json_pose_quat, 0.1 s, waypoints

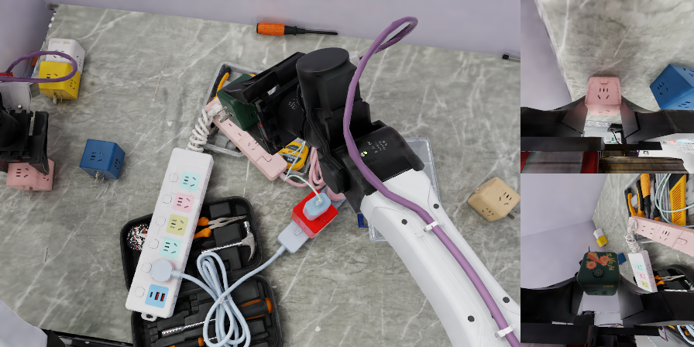R 432 66 242, 55 61 -58, -42 -40 -82, 58. L 340 478 47, 3 4 -100, 17 -98 -3, 60. Camera 157 -3 787, 30 5 -95, 15 -99 0
{"right": {"position": [0.432, 0.066, 0.242], "rotation": [0.434, -0.821, 0.337, -0.156], "gripper": 0.058}, "left": {"position": [0.340, 0.478, 0.047], "rotation": [0.016, -0.996, -0.086, -0.017], "gripper": 0.060}}

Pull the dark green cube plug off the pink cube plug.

{"right": {"position": [0.434, 0.067, 0.222], "rotation": [0.424, -0.824, 0.345, -0.150], "gripper": 0.044}, "left": {"position": [0.336, 0.478, 0.047], "rotation": [0.017, -0.996, -0.083, -0.007], "gripper": 0.044}}
